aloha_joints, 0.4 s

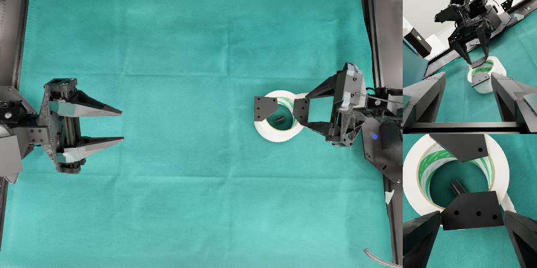R joints -15 -29 80 -3 -4 2, 53 -235 65, 15 67 -73, 98 -21 1, 59. L joints -16 -30 73 -23 -45 51, -32 142 243, 0 -100 0, -83 0 -56, 40. Camera -156 11 814, 20 -2 -98, 2 -100 2
[-0.285, -0.526, 1.272, -0.408, -0.787, 0.885, 0.54, -0.266, -0.506, 1.401, -0.044, -0.075, 0.034, 0.81]

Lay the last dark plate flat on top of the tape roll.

[-0.285, -0.526, 1.272, -0.408, -0.787, 0.885, 0.55, -0.274, -0.450, 1.398, -0.082, -0.154, 0.070, 0.26]
